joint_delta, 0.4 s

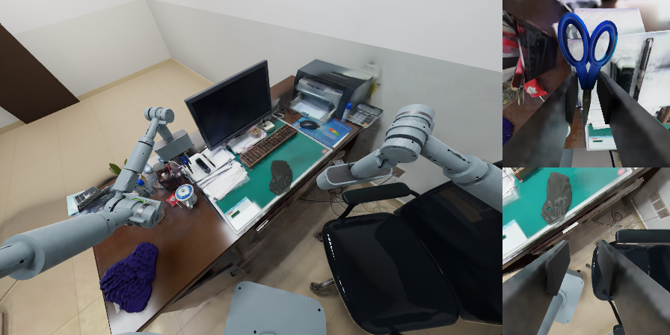R joints -163 -71 -154 -97 65 101 49, 597 -134 242, 32 11 -94, 33 -94 0, 36. L joints -154 -77 98 -71 -16 105 -53, 702 537 116, 1 0 -100, 77 -64 1, 25. Base. Head 14 54. Camera 261 12 777, 56 22 -80, 21 -97 -12

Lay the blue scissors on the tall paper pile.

R500500500500500500500499 L519500516541493439500475 B500500500
